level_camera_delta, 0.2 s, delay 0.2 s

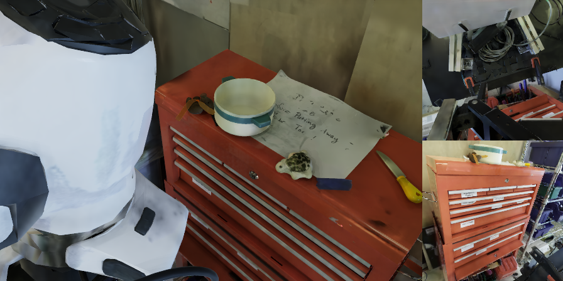R -156 403 172, -28 96 2, -48 -16 86, 83. Camera 532, 0 70 72, 100 0 0

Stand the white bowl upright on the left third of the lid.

R523489530504497494500
